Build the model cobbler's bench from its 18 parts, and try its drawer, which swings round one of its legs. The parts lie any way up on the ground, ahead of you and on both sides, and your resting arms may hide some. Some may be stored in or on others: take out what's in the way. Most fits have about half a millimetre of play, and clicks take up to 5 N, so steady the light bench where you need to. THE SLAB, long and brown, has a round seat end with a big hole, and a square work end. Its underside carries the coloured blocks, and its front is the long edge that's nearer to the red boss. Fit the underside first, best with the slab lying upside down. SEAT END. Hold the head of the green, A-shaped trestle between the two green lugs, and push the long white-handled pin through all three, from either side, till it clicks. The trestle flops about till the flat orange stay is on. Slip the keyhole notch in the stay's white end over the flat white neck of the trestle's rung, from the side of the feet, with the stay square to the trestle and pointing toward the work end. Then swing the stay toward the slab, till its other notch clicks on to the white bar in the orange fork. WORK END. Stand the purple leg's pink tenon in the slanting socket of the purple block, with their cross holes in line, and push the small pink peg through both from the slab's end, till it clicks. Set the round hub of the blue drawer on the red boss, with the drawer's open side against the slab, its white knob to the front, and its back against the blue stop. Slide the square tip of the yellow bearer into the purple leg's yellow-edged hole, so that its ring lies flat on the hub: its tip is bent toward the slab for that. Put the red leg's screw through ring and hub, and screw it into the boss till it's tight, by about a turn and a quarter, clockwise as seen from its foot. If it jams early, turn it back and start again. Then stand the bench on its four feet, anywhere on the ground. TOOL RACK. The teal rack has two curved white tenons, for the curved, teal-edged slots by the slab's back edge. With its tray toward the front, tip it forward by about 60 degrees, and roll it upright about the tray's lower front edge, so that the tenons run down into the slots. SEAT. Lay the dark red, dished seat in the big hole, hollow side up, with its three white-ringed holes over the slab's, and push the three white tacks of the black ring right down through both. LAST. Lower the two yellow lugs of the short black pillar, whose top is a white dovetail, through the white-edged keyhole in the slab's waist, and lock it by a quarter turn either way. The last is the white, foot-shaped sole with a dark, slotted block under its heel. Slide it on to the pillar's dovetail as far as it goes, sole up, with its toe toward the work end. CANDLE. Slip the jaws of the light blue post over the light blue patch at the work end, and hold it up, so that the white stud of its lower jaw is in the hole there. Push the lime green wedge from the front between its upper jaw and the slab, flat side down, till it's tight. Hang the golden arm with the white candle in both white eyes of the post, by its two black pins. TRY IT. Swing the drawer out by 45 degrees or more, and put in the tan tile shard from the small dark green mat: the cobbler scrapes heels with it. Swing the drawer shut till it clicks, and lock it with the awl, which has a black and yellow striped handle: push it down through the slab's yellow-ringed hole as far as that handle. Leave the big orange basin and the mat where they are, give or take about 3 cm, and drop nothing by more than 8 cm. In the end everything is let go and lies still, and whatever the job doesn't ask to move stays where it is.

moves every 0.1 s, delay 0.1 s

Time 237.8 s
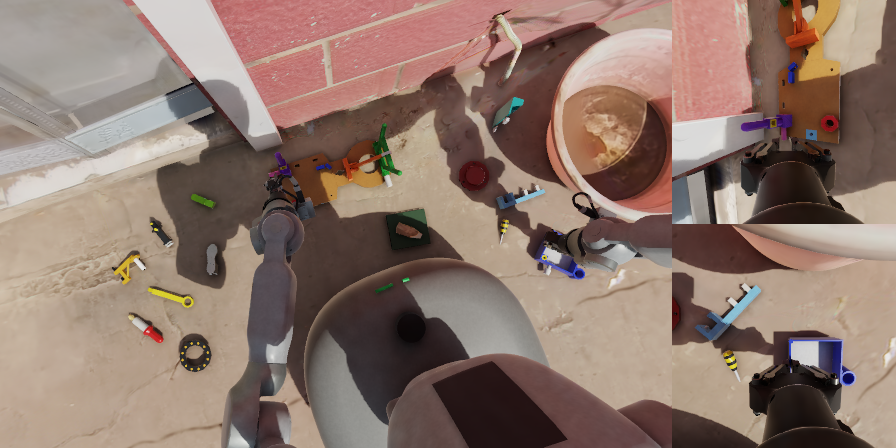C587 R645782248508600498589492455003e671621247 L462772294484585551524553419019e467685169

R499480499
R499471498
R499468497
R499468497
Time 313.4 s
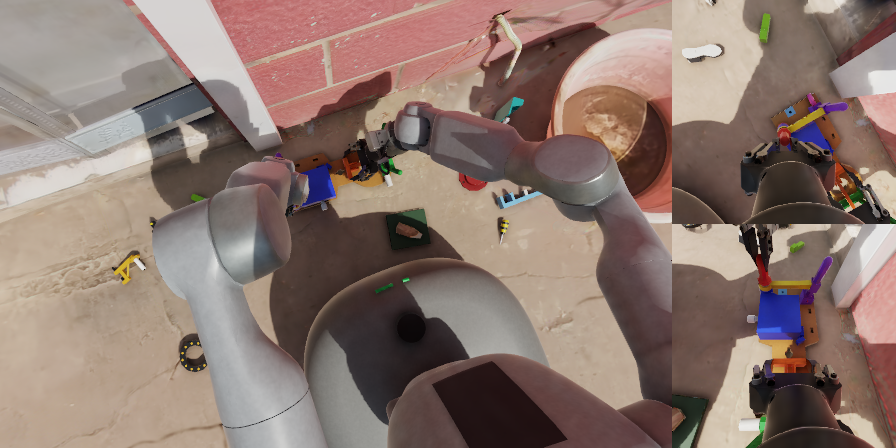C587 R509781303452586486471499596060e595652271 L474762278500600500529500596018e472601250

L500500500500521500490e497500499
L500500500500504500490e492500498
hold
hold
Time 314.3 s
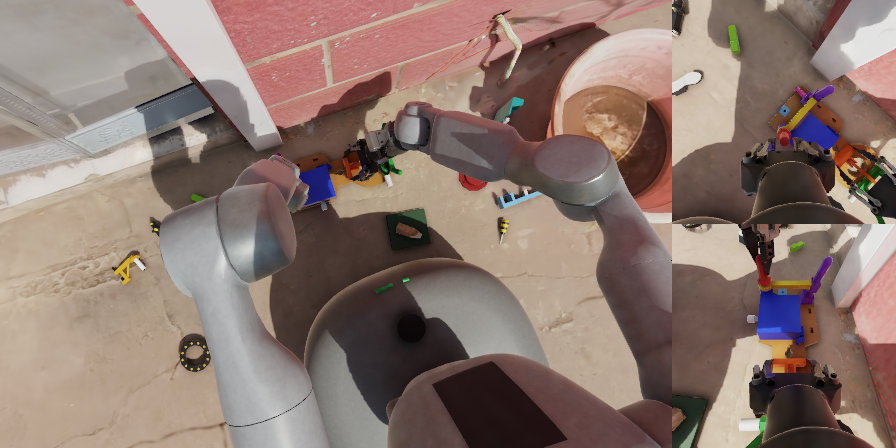C587 R509781303452586486471499596060e595652271 L474762278500600500552500585033e473601250

hold
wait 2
L500500500500477500500
L500500500500455500500
L502501498500448499500
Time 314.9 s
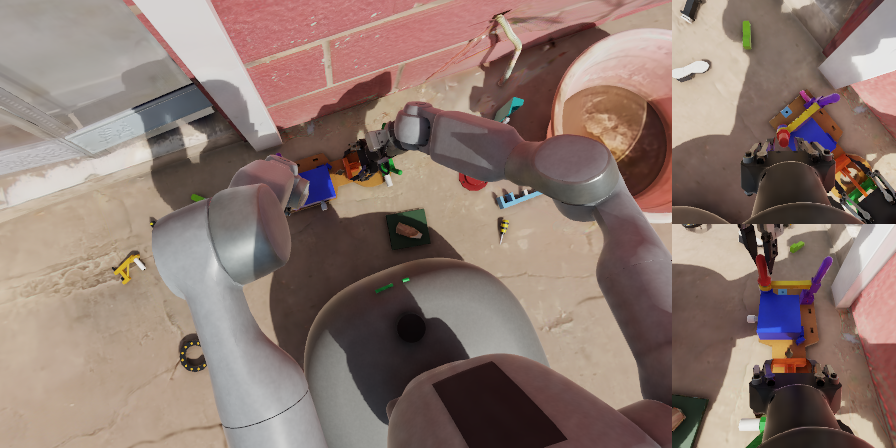C587 R509781303452586486471499596060e595652271 L473762278499600500521500598036e468602248

L504501498500448499500e458512482
L504500498499449499500e457516479
L505500499500448498500
L505500502501448499500
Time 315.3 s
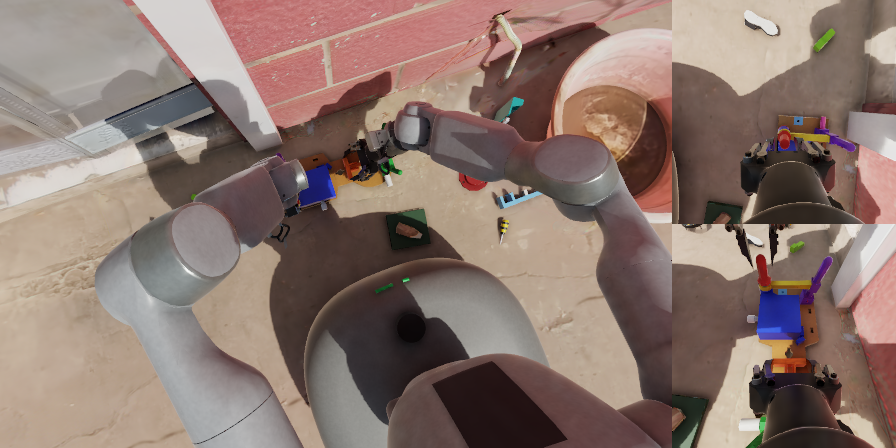C587 R509781303452586486471499596060e595652271 L473762278499600499454500589036e455606242

L502501500500448500500
L504501499500449499500
L503500500500448499500e488511490
L502500499500448500500e493508493
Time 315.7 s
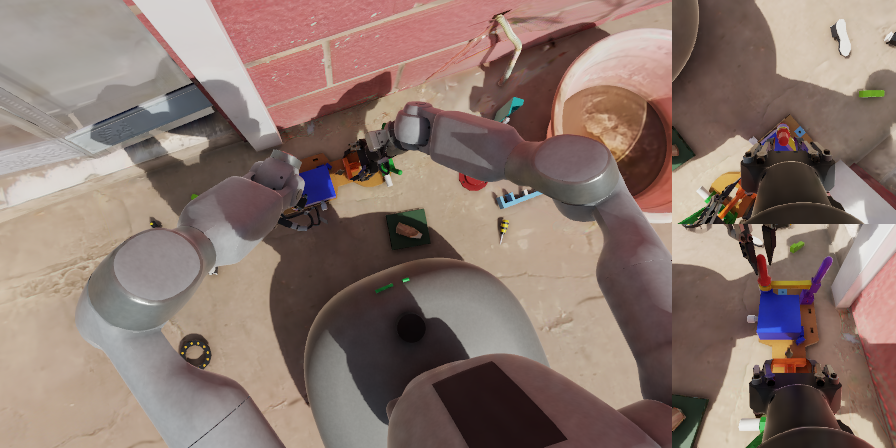C587 R509781303452586486471499596060e595652271 L474762278500600500405500531036e445613235

L501500501500448501500
L501501499499448500500
L501501499500449499500
L500500501500448500500
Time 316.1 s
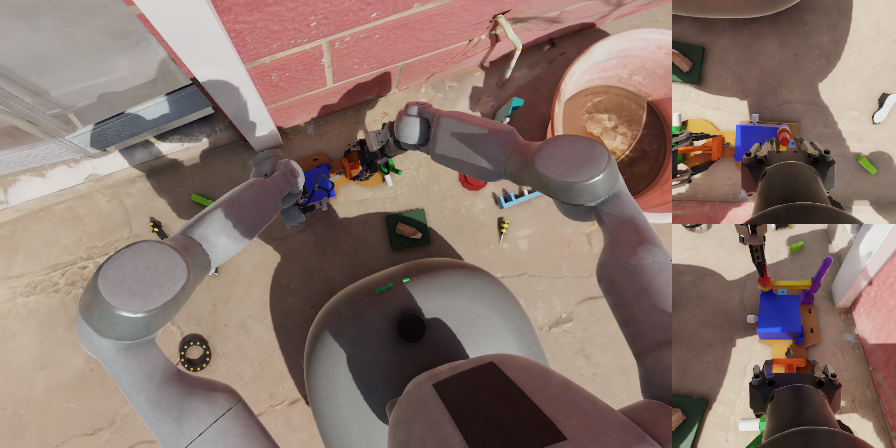C587 R509781303452586486471499596060e595652271 L474762278500600500411500455036e441617231

L500500499500448500500
L502500500500448500500
L501501498499448500500
L503501499500448499500
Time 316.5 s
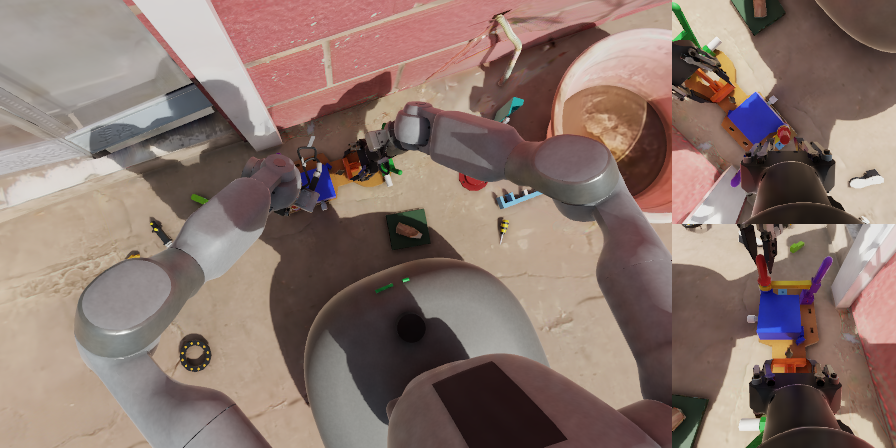C587 R509781303452586486471499596060e595652271 L473762278500600500469500405036e437624225

L501500500500448500500
L501500499500448500500e498504496
L503500500500448499500e513469526
L496500500499447502500
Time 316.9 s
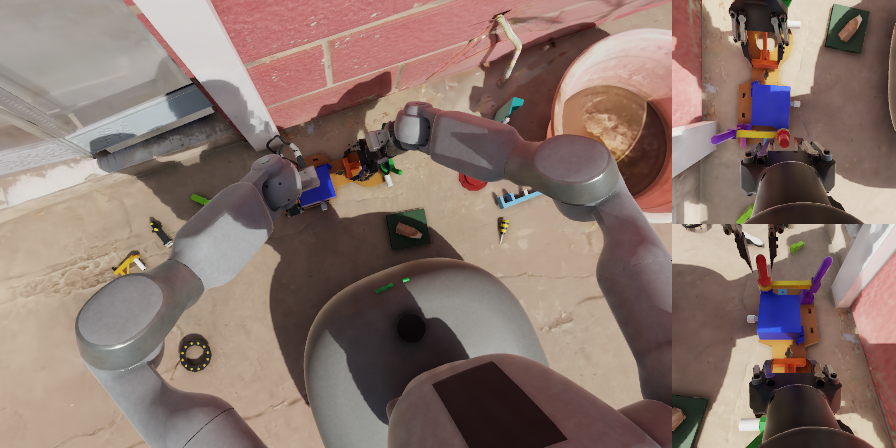C587 R509781303452586486471499596060e595652271 L476763278503600500546499411036e436627222

L491500499499438503500e518465530
L485500498498452505500e515472522
L482499496498467505500e513476518
L485499496498483504500e509484512
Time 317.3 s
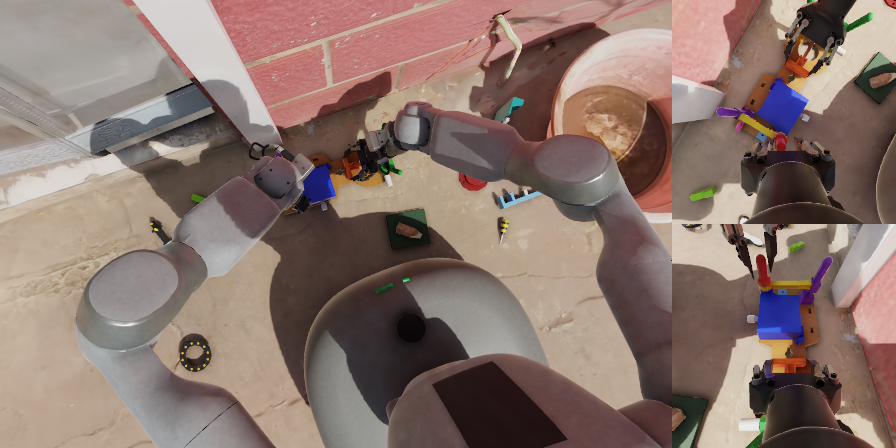C587 R509781303452586486471499596060e595652271 L477762278503600501580498440036e439620229

L491499498499497503500
L499501498500500501464
L501501499500500500464
L501500499500500500476
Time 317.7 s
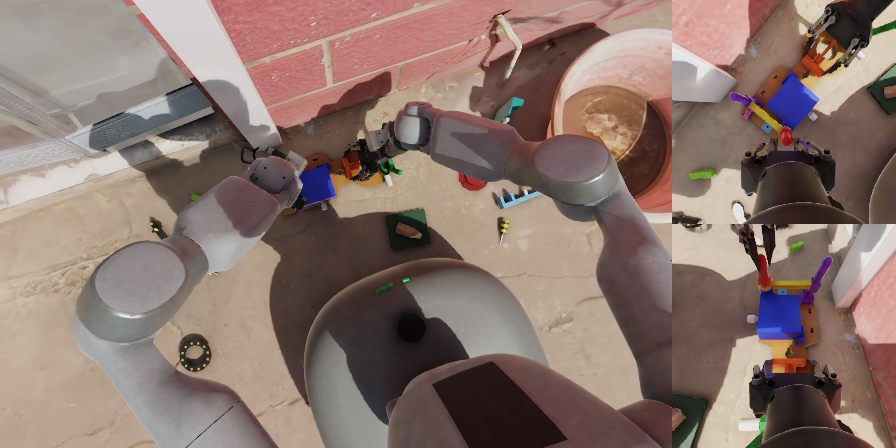C587 R509781303452586486471499596060e595652271 L473762278500600501585500447021e441616231

L500500499500500500483
L500500499500500500483
L500500499500500500483
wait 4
L500501500500516500490
L500501500500531500490
L500501500500536501490e526478524
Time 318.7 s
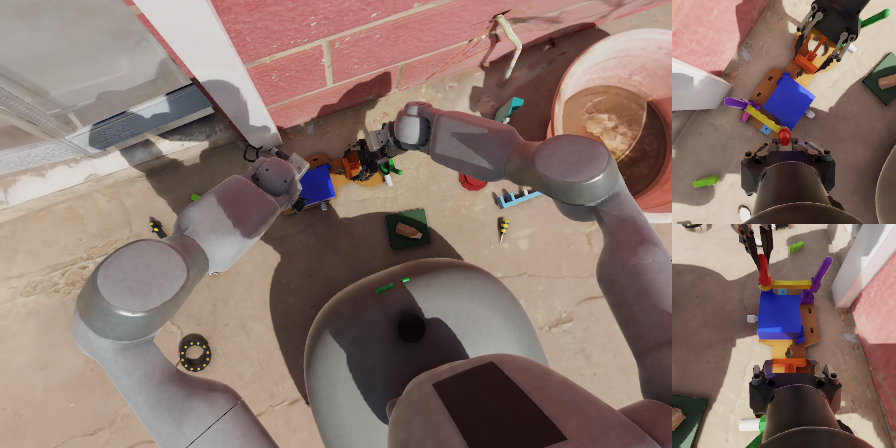C587 R509781303452586486471499596060e595652271 L474762278501600501571500430018e444613234

L499500500500536501490e528479523
L498500500500537501490
L498501500500537501490
L499500500500537501490
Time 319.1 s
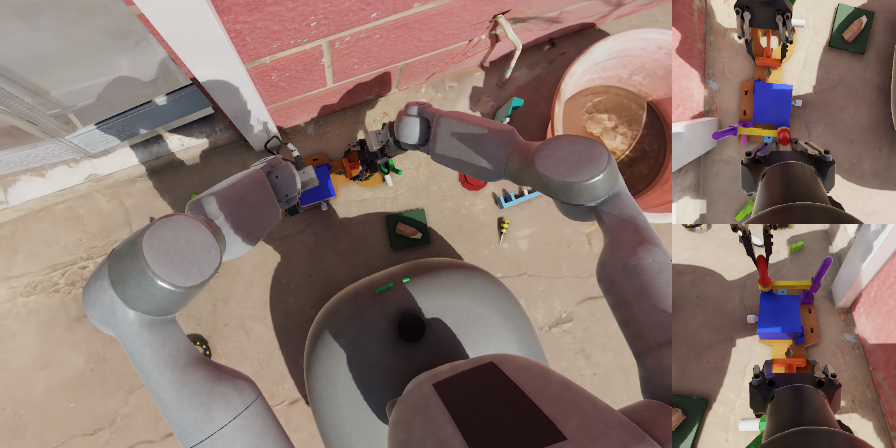C587 R509781303452586486471499596060e595652271 L474762278501600501532500405018e452607240

L499500500500537501490
L498500501500536500490e505499503
L498500501500536500490e501501500
L499501501500535500490
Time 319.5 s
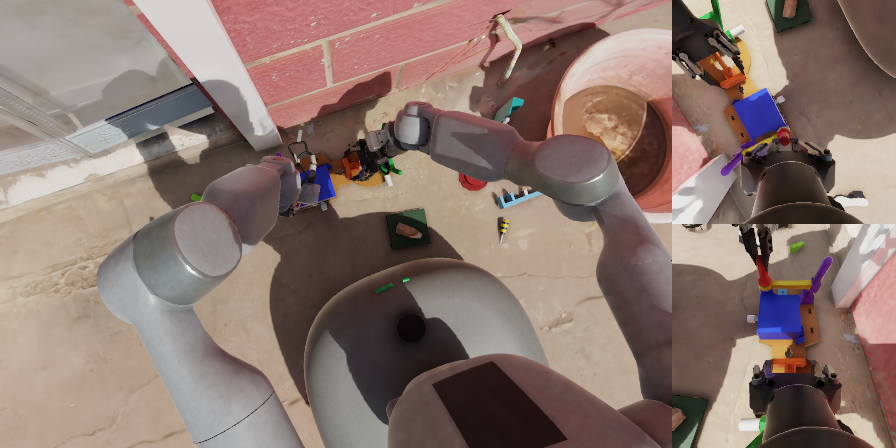C587 R509781303452586486471499596060e595652271 L474763278501600500477501403018e457605243

L499500501500536501490
L499500501500536501490e504499502
L499500501500536501490e498502499
L499500502500535500490
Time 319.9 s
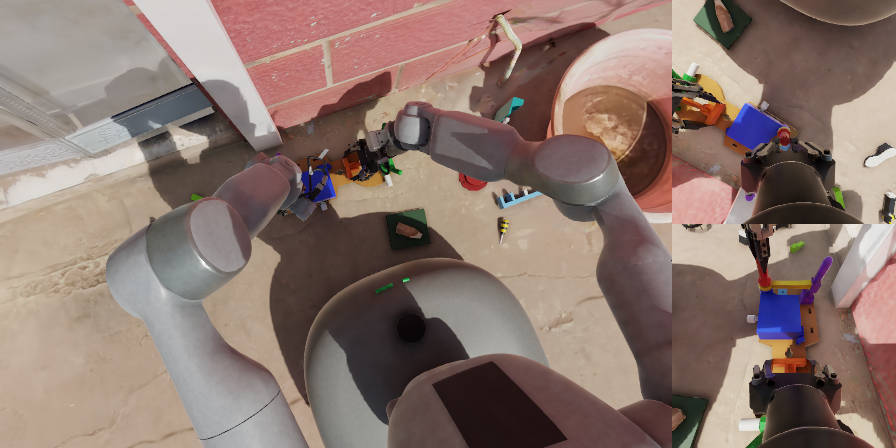C587 R509781303452586486471499596060e595652271 L474763278500600500430500429018e460604245

L499500502500536500490
L499500501500536501490e501500500
L499500501500536501490e495502498
L500500502500535499490
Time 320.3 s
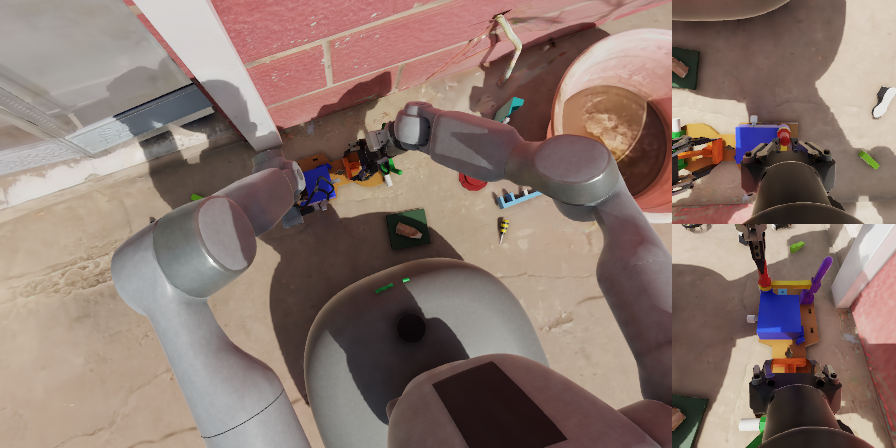C587 R509781303452586486471499596060e595652271 L474763278500600500402500481018e461604245

L500500502500535500490
L500500501500536501490e500500500
L500500501501537500490e495502497
L500501500500536499490
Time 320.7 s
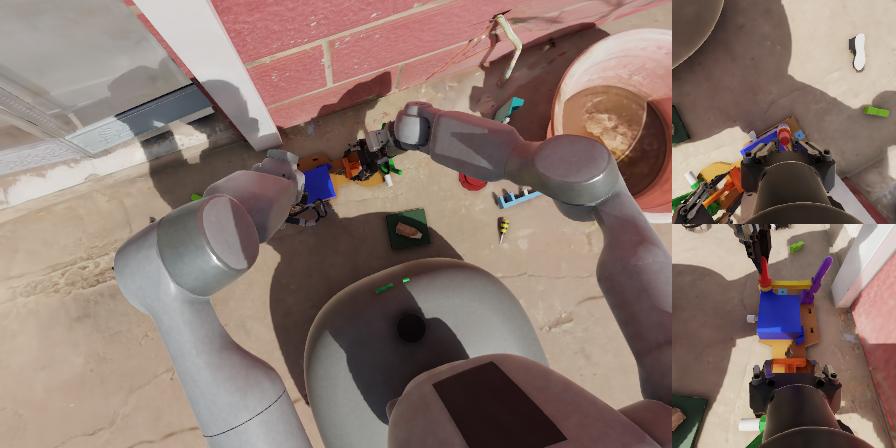C587 R509781303452586486471499596060e595652271 L474763278500600500404500528020e462604246

L500501500500536500490
L500501500500536501490e503500501
L499500500500536501490e498501499
L500500500500535500490
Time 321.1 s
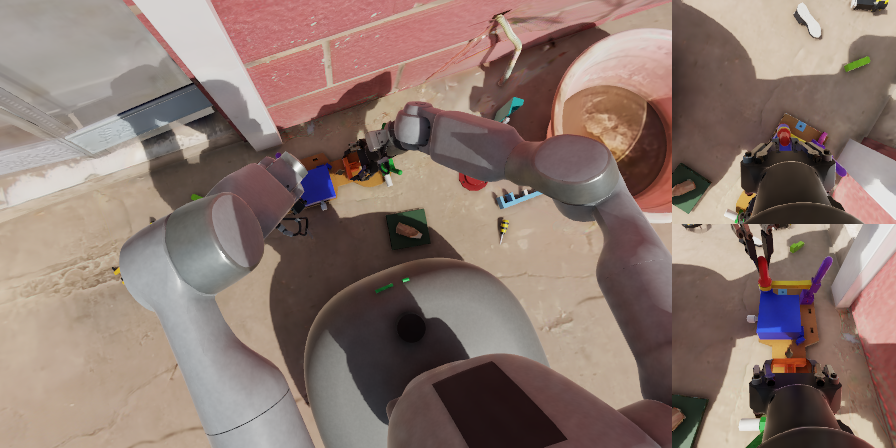C587 R509781303452586486471499596060e595652271 L474763278500600500432500573019e464603247

L500501500500536500490
L499501500500537500490e506499502
L499501500500537500490e501500500
L500501500500520500490
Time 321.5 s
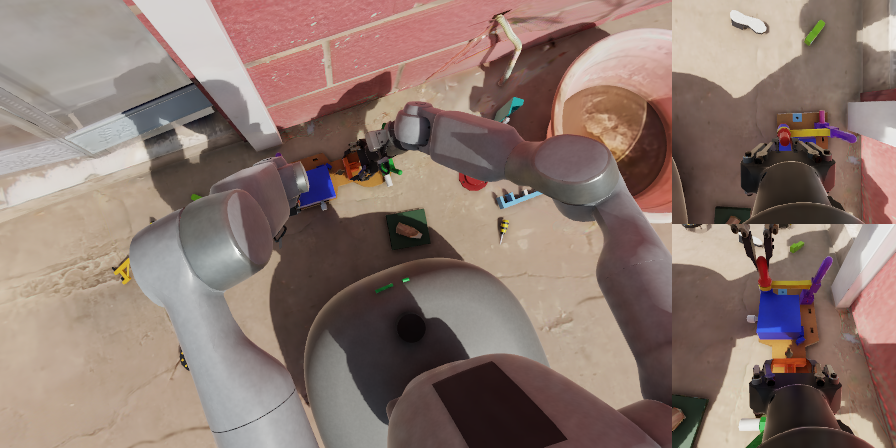C587 R509781303452586486471499596060e595652271 L474763278500600500480500598019e466602248

L500500500500505501490
hold
hold
hold
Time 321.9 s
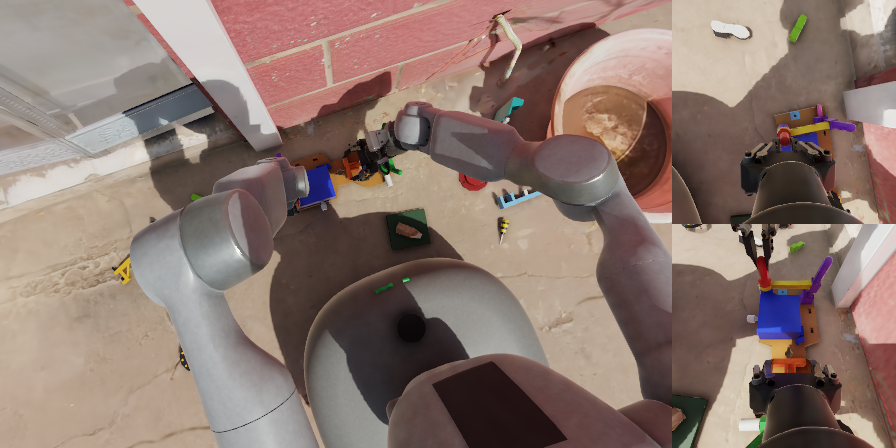C587 R509781303452586486471499596060e595652271 L474763278500600500490500600018e466602248

hold
R500500500500500500515 L500500501500500500515
R500500500500500500515 L500500501500500500515
R500500500500500500513 L500500500500500500513
R500500500500500500505
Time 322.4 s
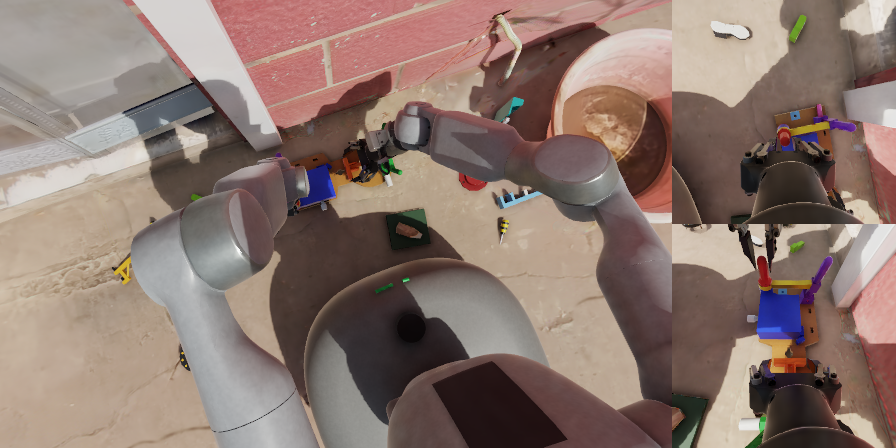C587 R509781303452586486471499596071e595652271 L474763278500600500490500600030e467602248

hold
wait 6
R506488502 L500493501
R513477504 L500486501
R523461509500501500509 L500471501e481477491
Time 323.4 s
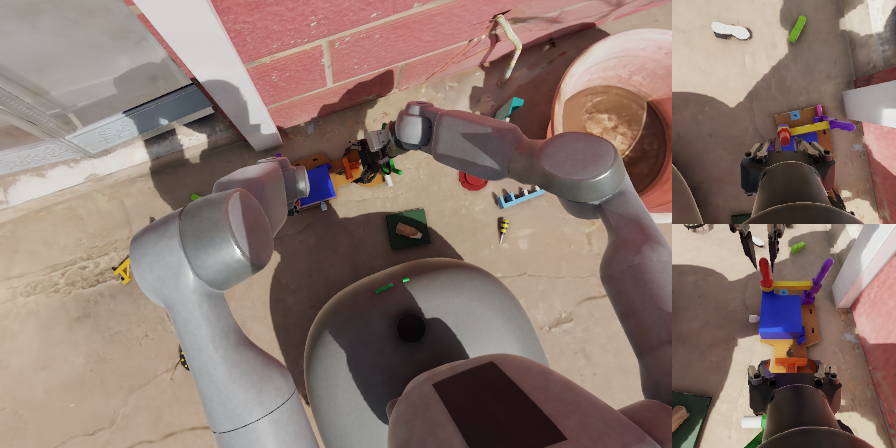C587 R511779303452587486471499596073e598650273 L474762278499600500491500600032e466601247

R529452508500501500509 L500461499e475469486
R519468505500500500506 L504473500
R507490500e514496500 L506491499
R499501494e504505497 L503501497
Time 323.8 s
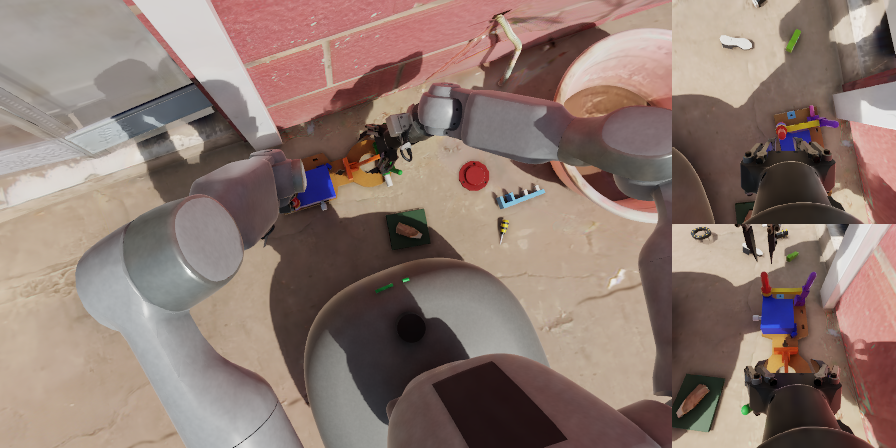C587 R520766306453587487472499596082e611640278 L473751278499600500490500600032e460592244

R497499497
hold
hold
hold
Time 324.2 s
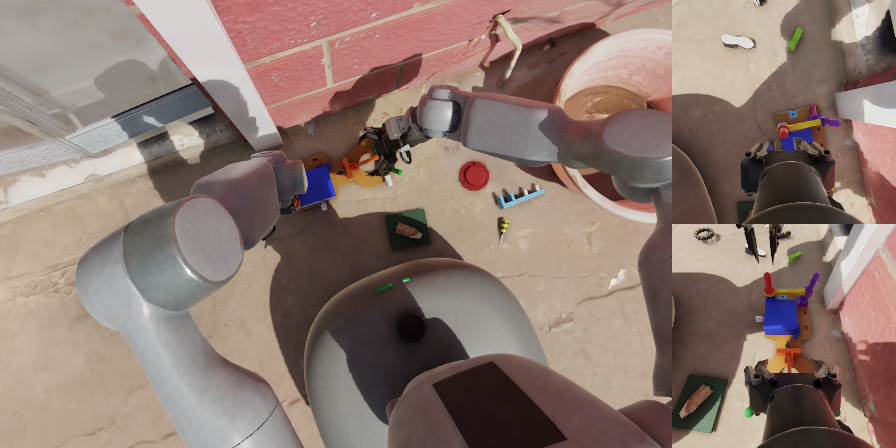C587 R519765305452587486472500596082e611642277 L474751278499600500490500600032e460592244

hold
R493512499
R486526497
R487522495
R487519496
R487521499
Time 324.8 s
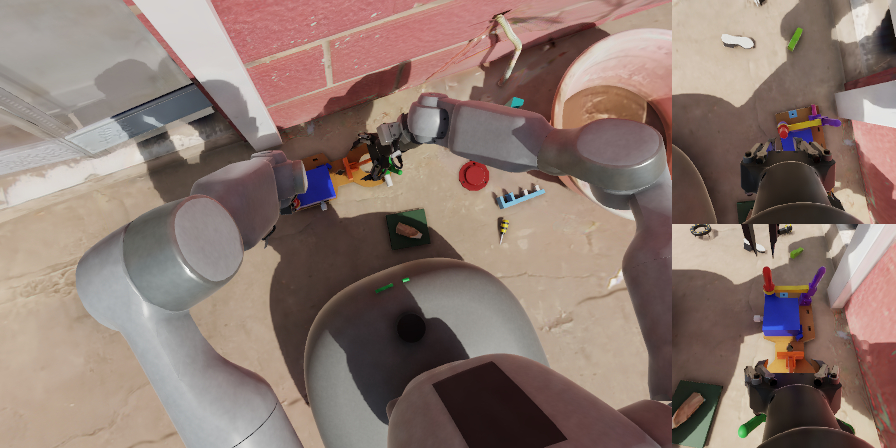C587 R515773304452587486472500596082e605647275 L474751278500600500490500600032e460592244

R487522495
R488517495
R493512499
R495510499e492511492
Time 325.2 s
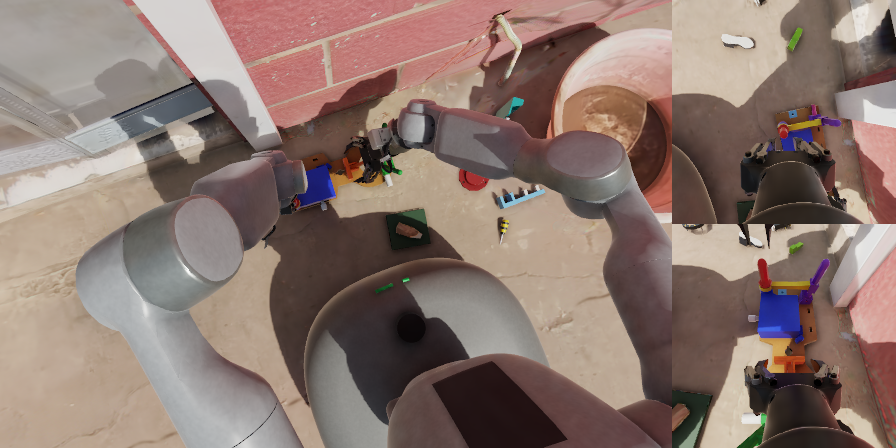C587 R511780303452587486472499596082e598652272 L474751278500600500490500600032e460592244

R497505500500500500460e497508494
R497501500500501501460
R499500501500500501460
R500501500500500500460
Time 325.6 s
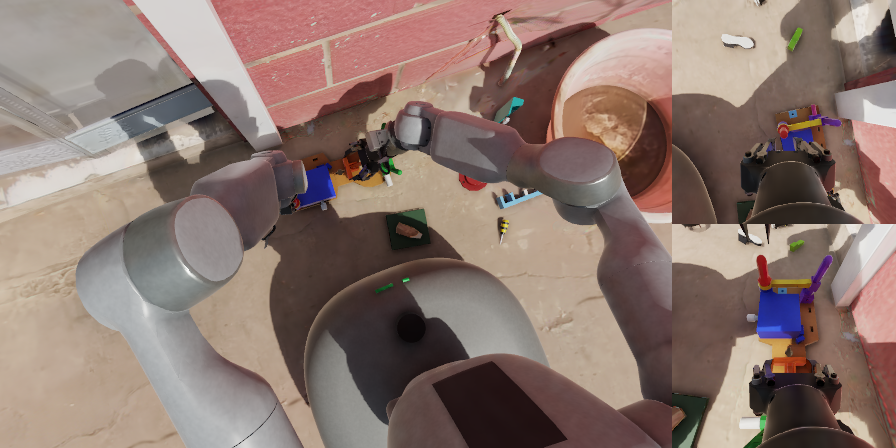C587 R510781303452587486471499596060e596654270 L474751278500600500490500600032e460592244

R500501500500500500460
R500501500500500500460
R500496500
R500491500
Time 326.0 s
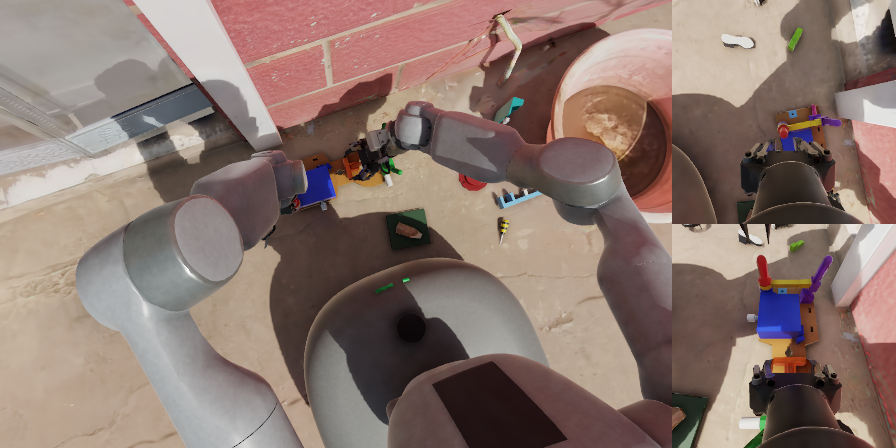C587 R510781303452587486472499596060e597654271 L474751278500600500490500600032e460592244

R499479500
R497469501
R496464501
R496464499
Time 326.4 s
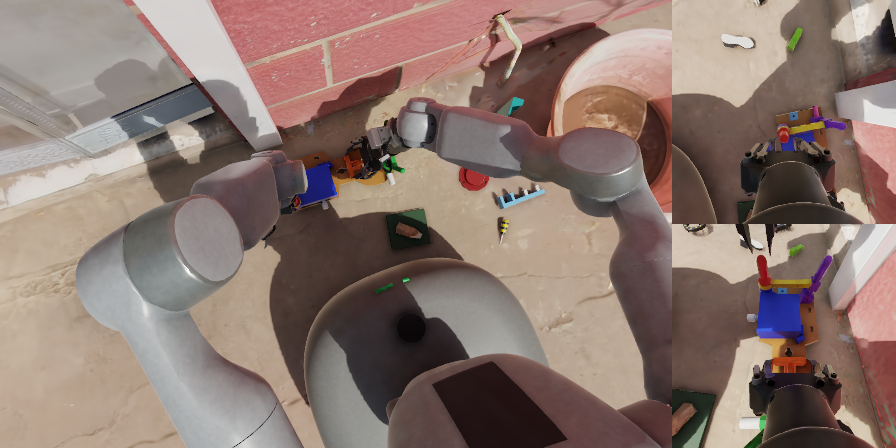C587 R511773303453587487472499596060e603649274 L474751278500600500490500600032e460592244

R497476499
R496489499
R497497499
R497497499
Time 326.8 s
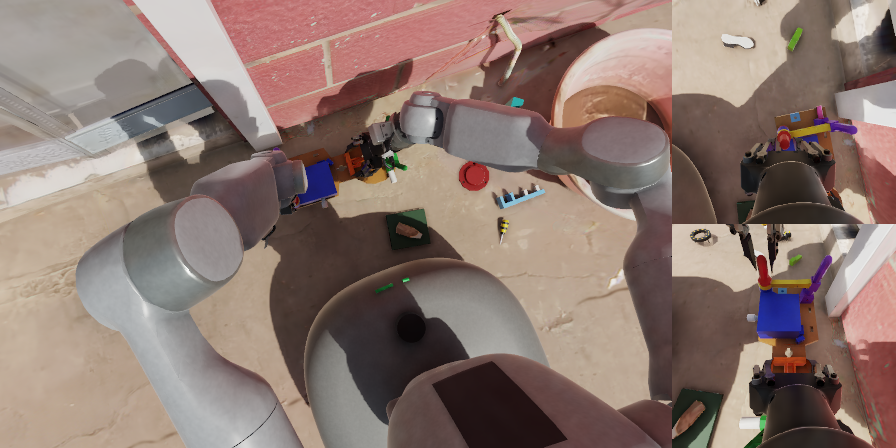C587 R511767303453587487471499596060e606645276 L474751278500600500490500600032e460592244

R497497499
R497497499
R498498500
R498498501
R499498501
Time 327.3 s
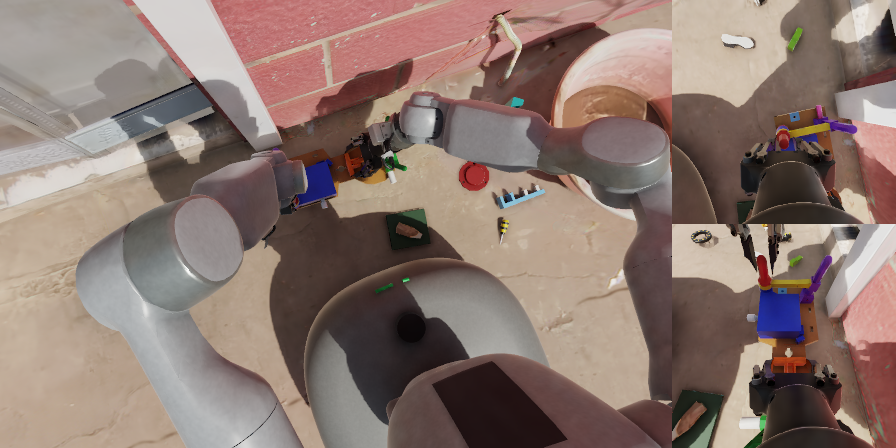C587 R510767302452587486471499596060e606645276 L474751278500600500490500600032e460592244

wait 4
L500488500
L500477500
L500471501e485479488
L501472499e482481486
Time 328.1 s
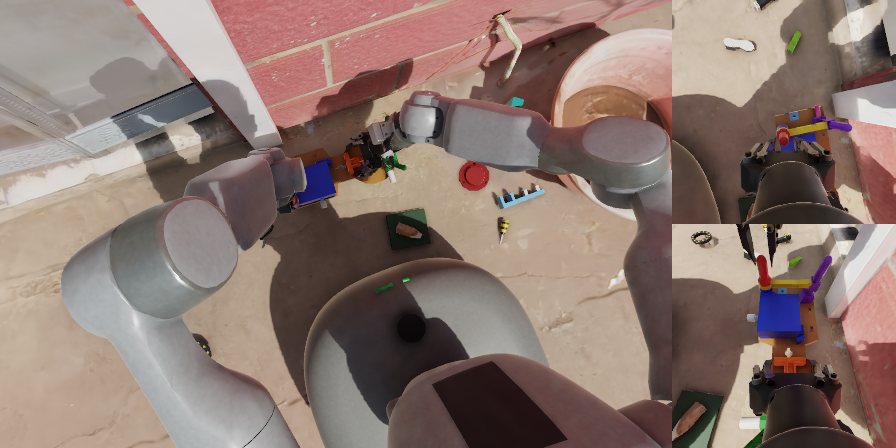C587 R510767303452587486471499596060e606645276 L473745278499600500491500600032e459588243

L505478497499493494500
L508484496499487490500
L505488495499484488500
L508488495498485488500
